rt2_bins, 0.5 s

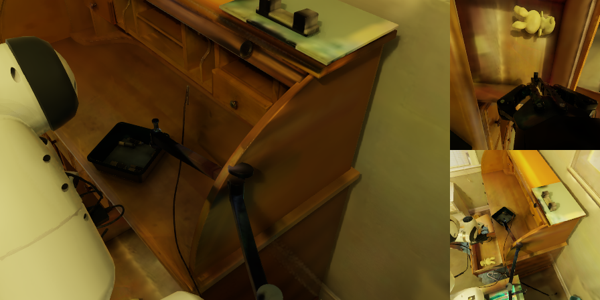R 510 -65 142, -3 1 -100, -8 100 1, 10. Camera -191 6 1026, 58 -45 -68, -61 -79 -1

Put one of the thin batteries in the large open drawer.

0 127 128 82 128 129 127 254
